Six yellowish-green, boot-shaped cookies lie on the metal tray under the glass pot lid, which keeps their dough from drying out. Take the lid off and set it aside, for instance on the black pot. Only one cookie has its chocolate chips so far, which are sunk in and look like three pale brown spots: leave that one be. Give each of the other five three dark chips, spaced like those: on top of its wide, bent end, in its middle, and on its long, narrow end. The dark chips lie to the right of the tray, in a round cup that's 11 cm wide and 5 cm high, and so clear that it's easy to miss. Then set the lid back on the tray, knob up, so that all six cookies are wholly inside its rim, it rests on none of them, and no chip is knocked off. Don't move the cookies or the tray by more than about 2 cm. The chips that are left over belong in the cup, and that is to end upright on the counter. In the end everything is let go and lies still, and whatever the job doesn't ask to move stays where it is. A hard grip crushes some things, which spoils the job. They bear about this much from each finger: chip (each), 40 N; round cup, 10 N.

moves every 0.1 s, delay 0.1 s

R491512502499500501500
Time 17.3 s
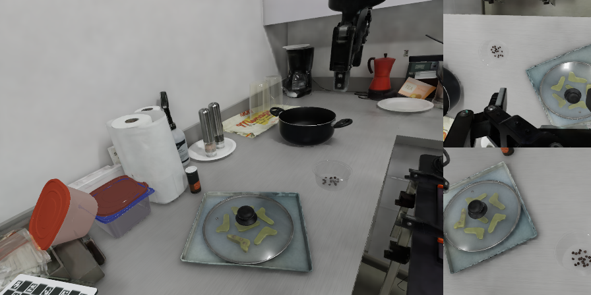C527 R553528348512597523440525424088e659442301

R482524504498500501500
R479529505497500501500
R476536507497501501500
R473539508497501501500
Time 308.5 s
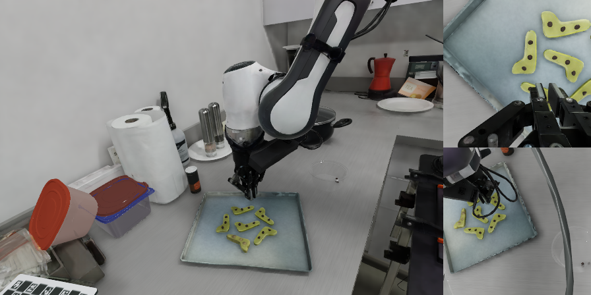C527 R508604371501600501422501437012e592461349

R527488528
R528487533
R523488527
R524487530
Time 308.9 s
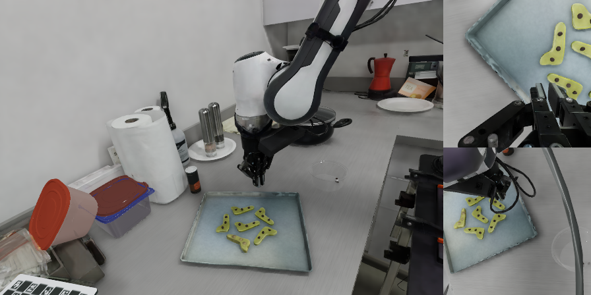C527 R515601380501600500422501437012e596458351

R525486530
R527485534
R523487528
R523486530
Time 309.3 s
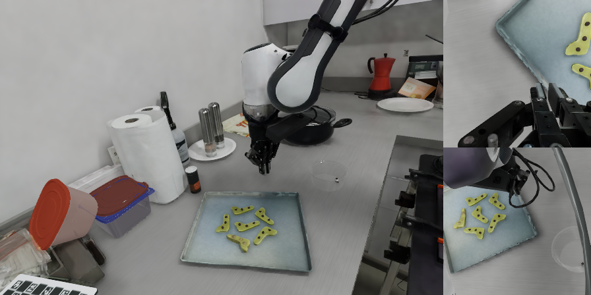C527 R521598390501600500422501437012e601456354

R524486531
R527485535
R523488529
R524487531
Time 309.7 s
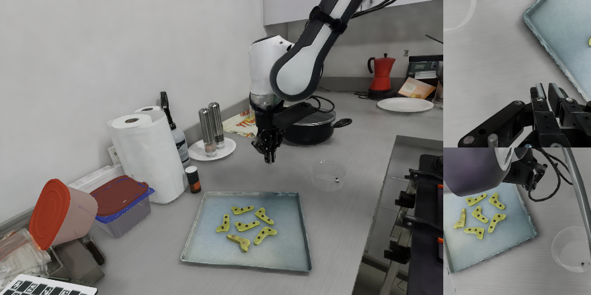C527 R527595400501600500422501437012e605454355

R524487532
R527486536
R522488530
R523487533
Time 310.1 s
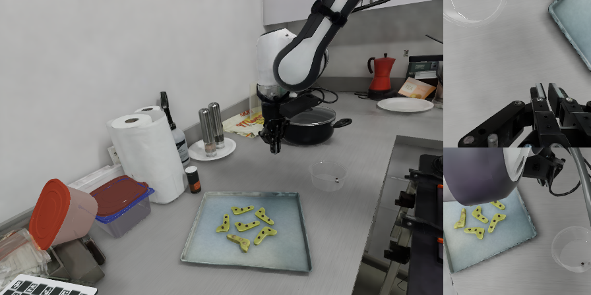C527 R534592409501600499422500437012e608453357

R522487535
R524485540
R520488534
R521488536
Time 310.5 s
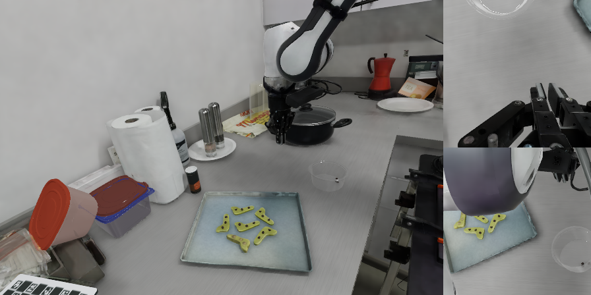C527 R540589418501600499422500437012e612452358

R521488537
R524486541
R520488535
R521488536
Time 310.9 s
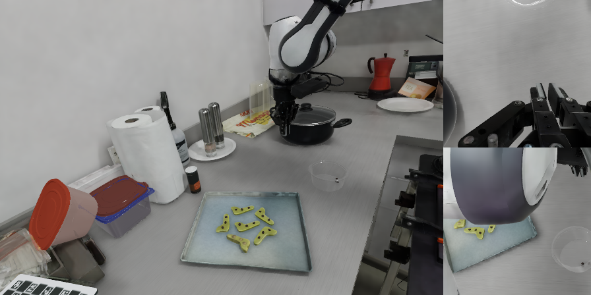C527 R546586427501600499422500437012e614452360

R521488537
R524488541
R520490535
R521491537
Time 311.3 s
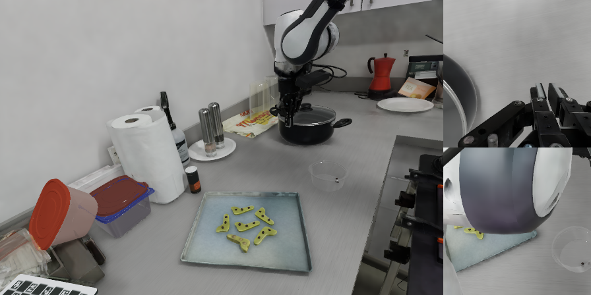C527 R552582437501600500422500437012e617452362

R521493539
R523493544
R519496538
R520498540500499501540
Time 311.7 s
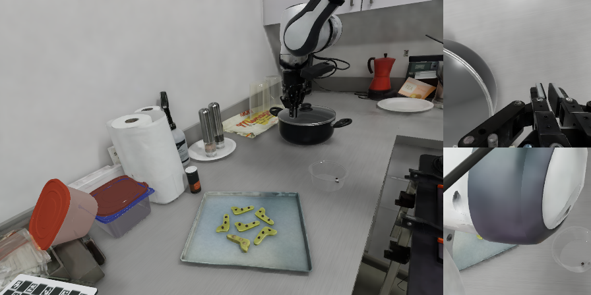C527 R558578446501600500422500437012e619452363

R520499542500499501540
R523499547500499501540
R519500540500499501540
R520501542500499500534
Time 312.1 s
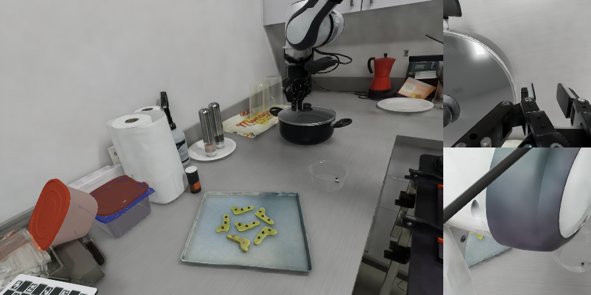C527 R565576457500600500423500437040e620454367

R521501543500499500526
R523500548500500500517
R519502541500500500508
R521503543
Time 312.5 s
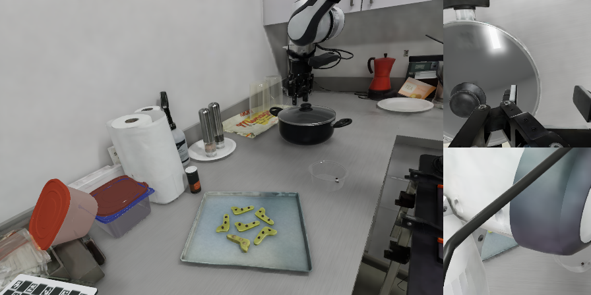C527 R570574465501600499423500437066e621456371

R522503544
R522503546
R521504542
R519505538
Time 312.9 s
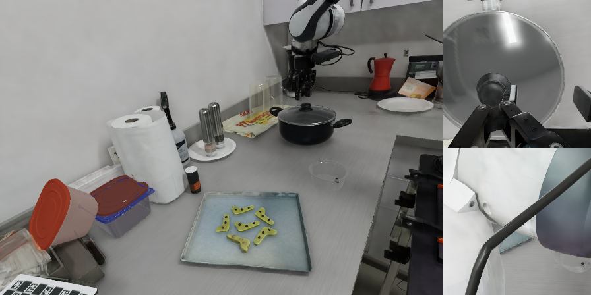C527 R576572475501600499423500437066e622460375

R516506533
R514506530
R512505527
R511505524
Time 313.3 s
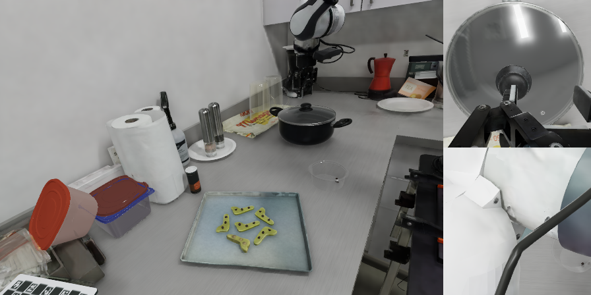C527 R580572482501600499423500437066e623463379

R511506522
R511506520
R511506519
R512506519
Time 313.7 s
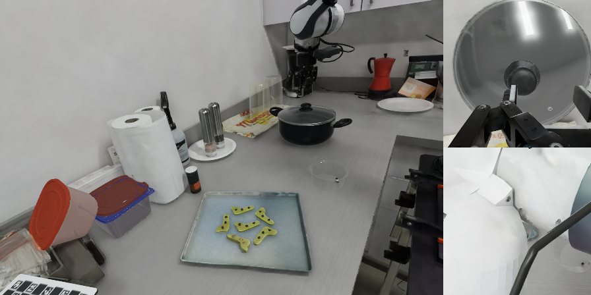C527 R581572485500600499423500436066e623465380

R511506517
R510507515
R508507513
R507507511
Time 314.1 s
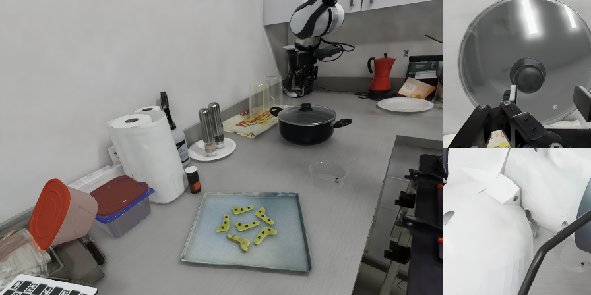C527 R582571487500600499423500436066e623466382

R507507510
R507507510
R507507509
R505505507
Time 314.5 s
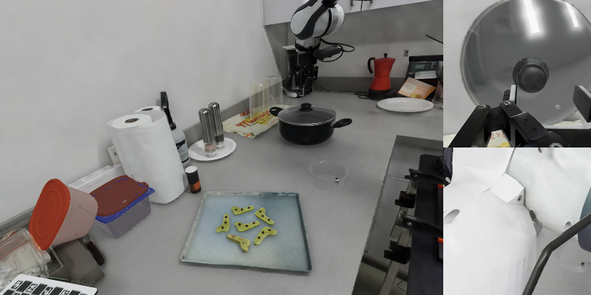C527 R584572488501600499423500436066e623467382

R502503504
R499500502
R498499500
R498498500
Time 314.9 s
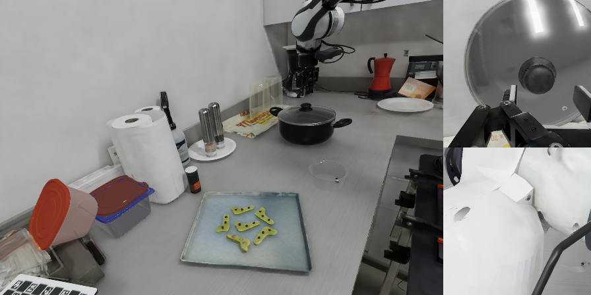C527 R584573490500600499423500436066e623468384

R498499499
R499499499
R499499498
R499499498
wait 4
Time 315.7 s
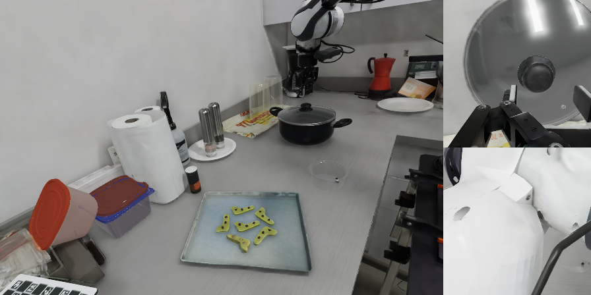C527 R584573490500600499423500436066e623468384

hold
R501510500
R501519501
R501523502
R501526503
R501525504
R501523505
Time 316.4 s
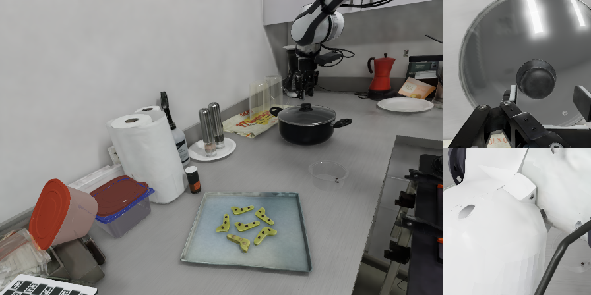C527 R584578489500600499423500436066e623469384

R502519505
R502516505
R502515505
R502514505
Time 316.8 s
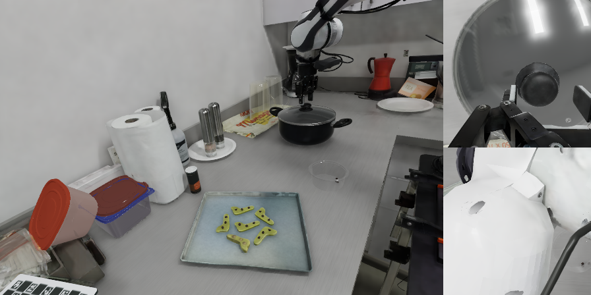C527 R584583489500600499423499436066e623471386

R503513504
R503512504
R503511504
R503509504
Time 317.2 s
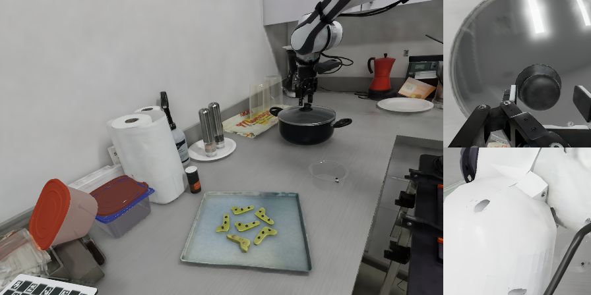C527 R584585489500600499423499436066e622472386

R503507505
R503506505
R503506505
R502505504
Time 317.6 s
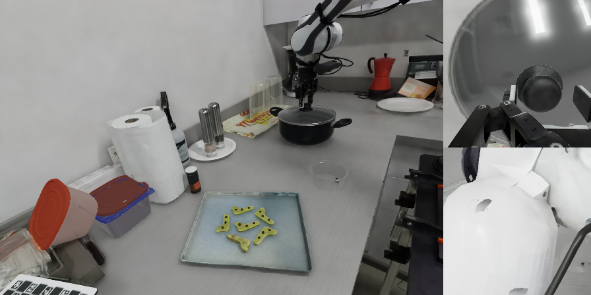C527 R584586489500600499423499436066e622473387

R501504503
R501502502
R500500502
R500499502
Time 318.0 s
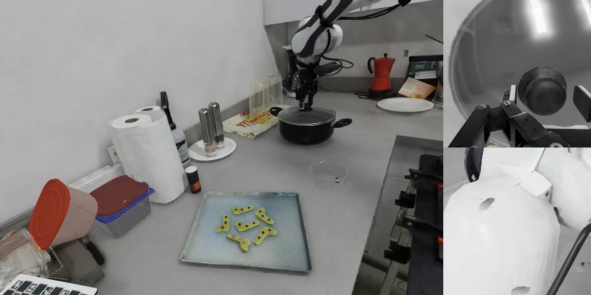C527 R584587490500600499423500436066e622473387

R500499502
hold
hold
hold
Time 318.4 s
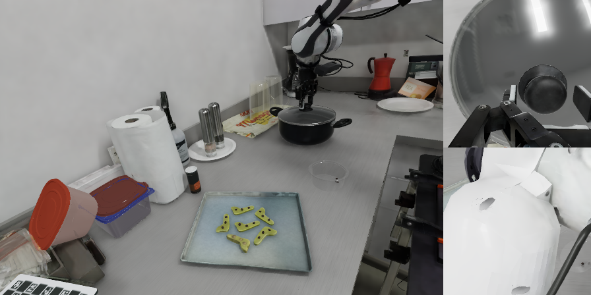C527 R584587490500600500423500436066e622473387

R501500500500500500460
R501500500500500500460
R501500500500500500460
R500500500500500500460
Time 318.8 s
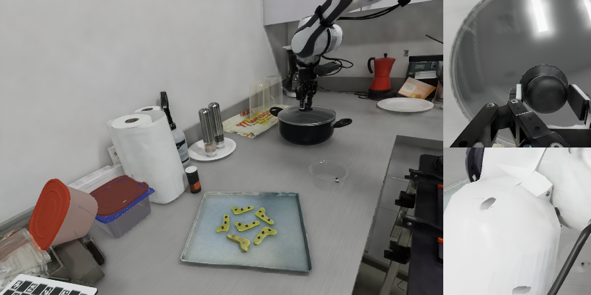C527 R584587490500600500423500436047e622473387

R500500499500500500460
R500500499500500500460
R500500499500500500460
hold
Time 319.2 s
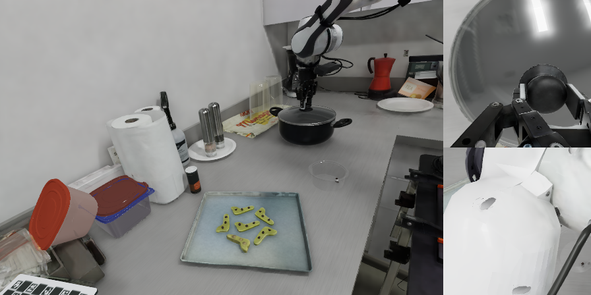C527 R584587490500600500423500436047e622473387

R500498499
R500496499
R500490499
R500485499
R495472491
R490458483
R482459470
R476463458
R474472447
R482480454
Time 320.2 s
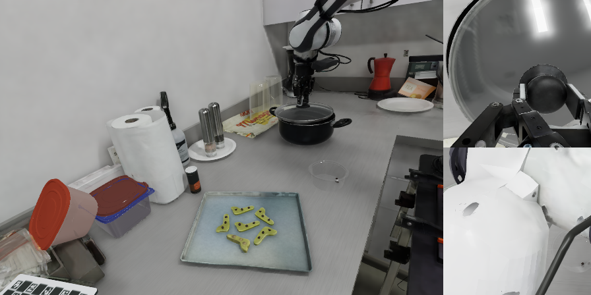C527 R579581486499600500424499435047e622469384

R483484455
R484485457
R481486454
R485485462
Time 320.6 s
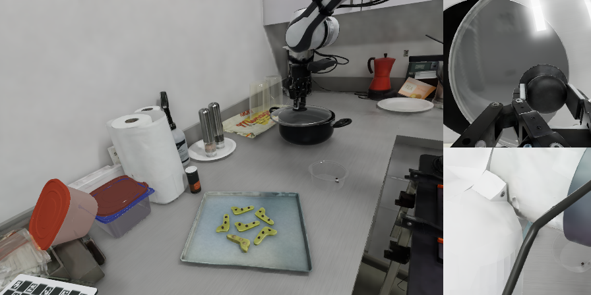C527 R572581475500600498424499435047e620464379

R484484460
R483483459
R481483455
R485483463
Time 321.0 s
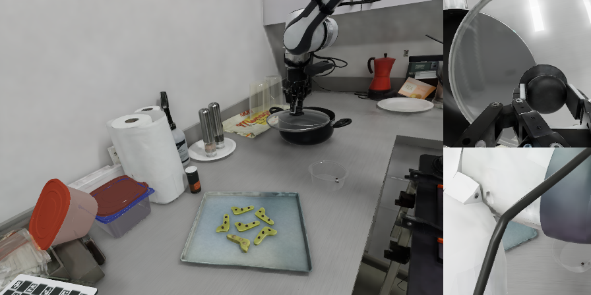C527 R565581463500600498424499435047e619460374

R484483461
R483483460502502500490
R481484456502502500490
R486484465503502500490
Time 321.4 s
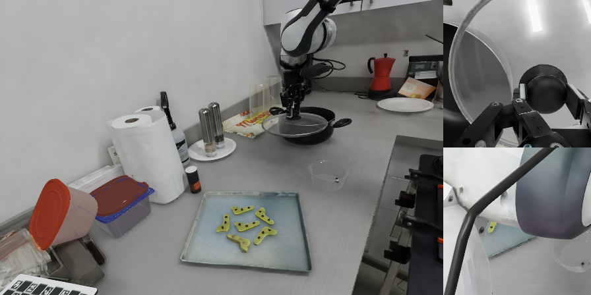C527 R560581454501600497424499435047e618457370

R484484463503502501490
R484484462503502501490
R481485457502502501490
R486484465502502500490
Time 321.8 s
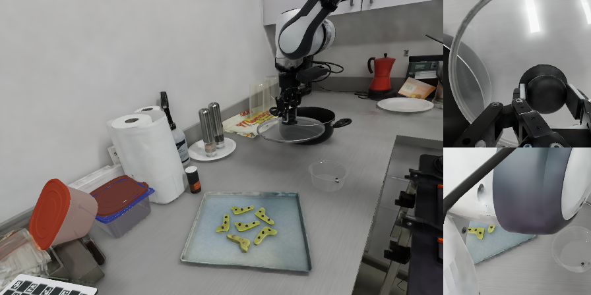C527 R552582443500600498424499435047e617455366

R485485464502502500490
R484486463503502500490
R481487459503502501490
R485486467503502501490
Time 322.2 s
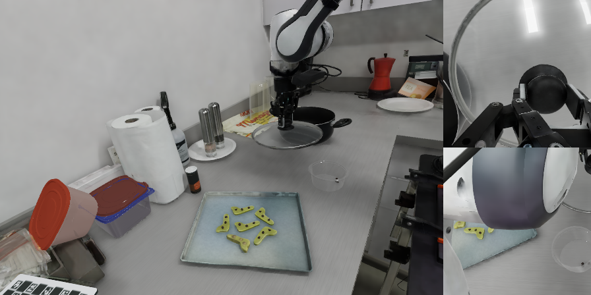C527 R547582435501600497424499435047e615453363

R485487465503502501490
R484488464503503501490
R482489460503503501490
R486488467502502501490
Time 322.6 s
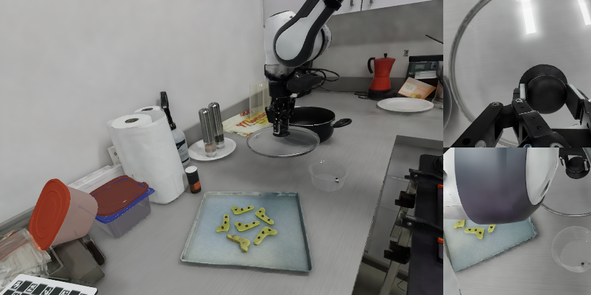C527 R541583425501600498424499435047e614452360

R485489466502502501490
R484489466502502501490
R481491462503502501490
R485489469503502501490
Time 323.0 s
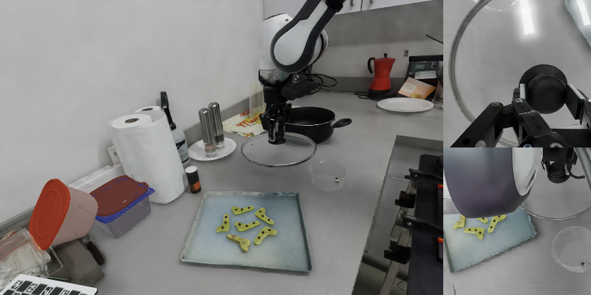C527 R534585414501600497424499435047e612452357

R484491467503502501490
R483492466502503501490
R481493462502503501490
R485492470502502501490
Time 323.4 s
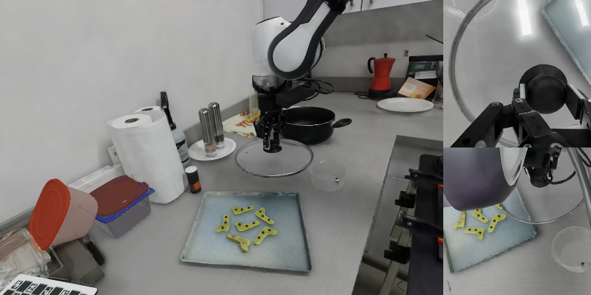C527 R529586405501600498424499435047e610451355

R483494469502502501490
R482496468502502501490
R478498464502503501490
R482497471502502501490
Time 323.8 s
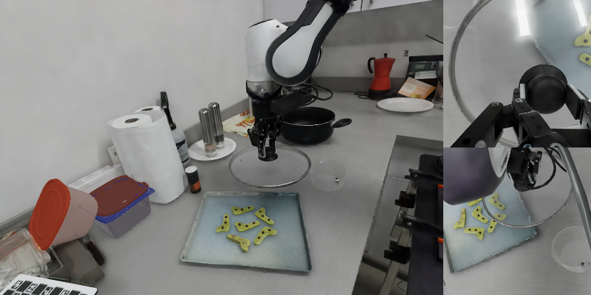C527 R524587395501600498424499435047e607452353

R480499470502502501490
R479499469502502501490
R476500465502503501490
R480498473502503501490
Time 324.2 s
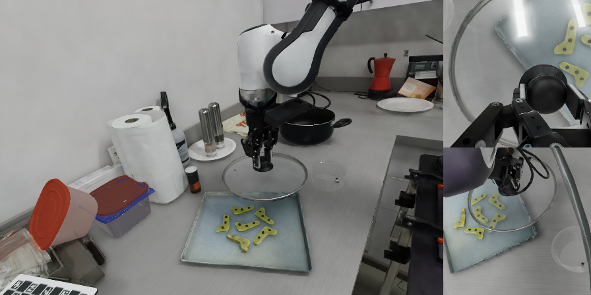C527 R518589385501600499424500435047e604452351

R477499471501502501490
R475499471501502502490
R472500467501502502490
R476498474502502501490
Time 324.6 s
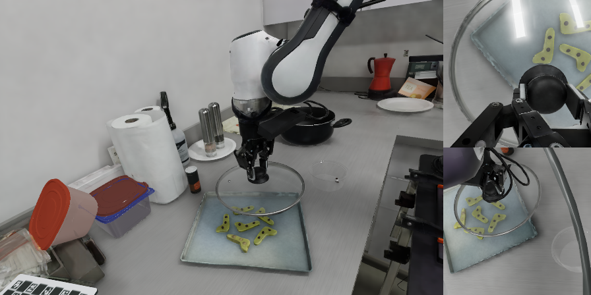C527 R512592374501600498424500435047e600454349

R476503473502502501490
R476507474501503501490
R476509474501503501490
R479508478501503501490
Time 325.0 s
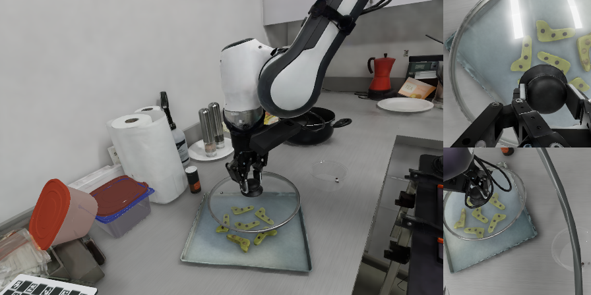C527 R507595366501600499424500435047e597456348

R483510486501502501490
R488510494502502501490
R491510500502502502490
R493509503502502502490
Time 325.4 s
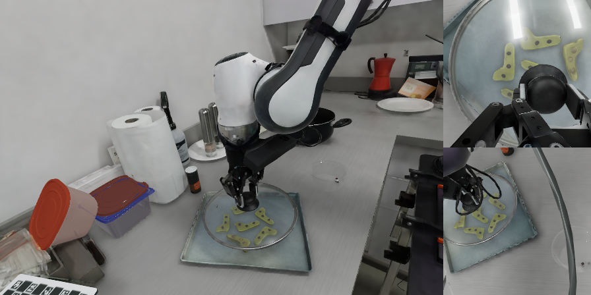C527 R504600361501600498424500435047e592460348

R493506503502502501490
R493503502502503501490
R493501501502503501490
R493500500502502501490
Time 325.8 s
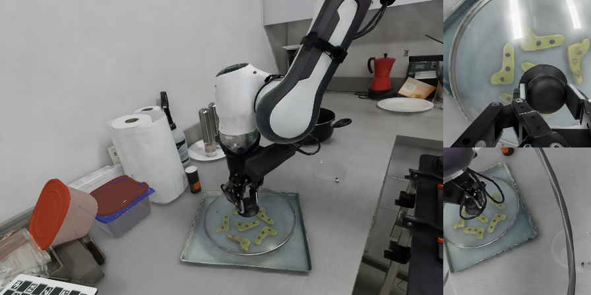C527 R504605361501600498424500435047e590463349

R494501500502502501490
R494498501502502501490
R494496502502502501490
R494493503502502501490
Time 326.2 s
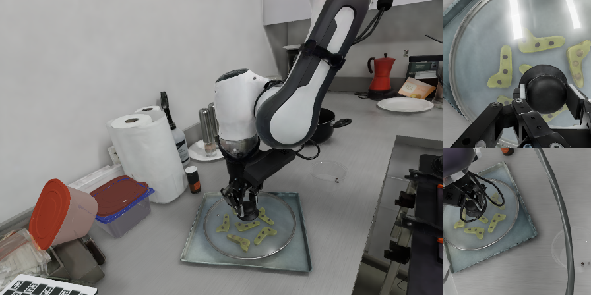C527 R503608360501600498424500435047e588464350

R494491503502502501490
R495491503502502501490
R496491502502502501490
R497492501
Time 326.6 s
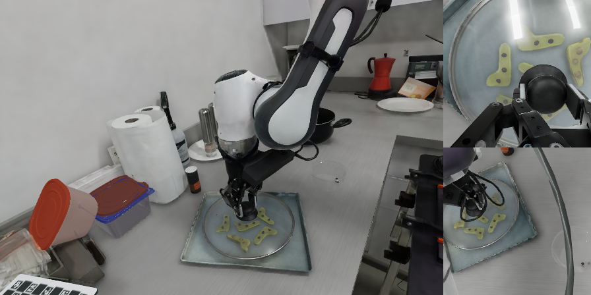C527 R502607361501600498424500435047e588464349

R499493500
R501494500
R502494500
R503496501
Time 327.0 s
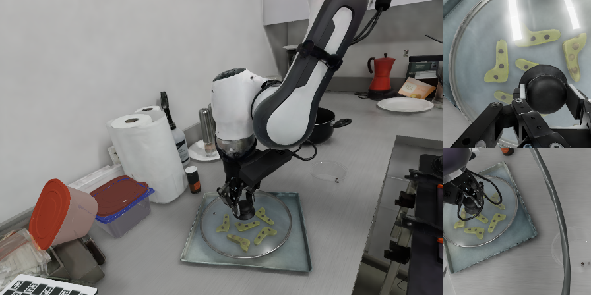C527 R501606361500600500423500436047e588464348

R504498500
R505500499
R505501498
R504500498
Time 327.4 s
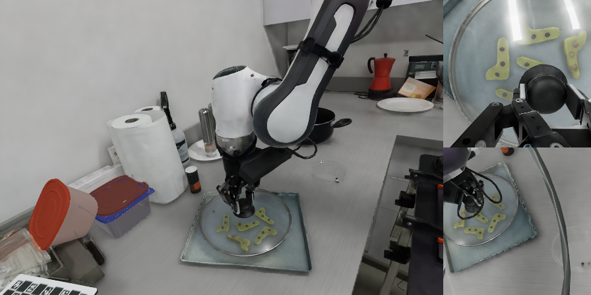C527 R502606361500600500423500436047e588463348

R502500499
hold
hold
hold
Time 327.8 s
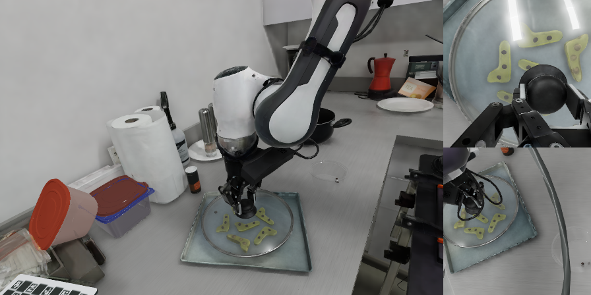C527 R502606361501600500423500436047e589463348

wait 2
R500505500
R500509500
R500509500
R499512500
R497514500
R496514500
R495515500
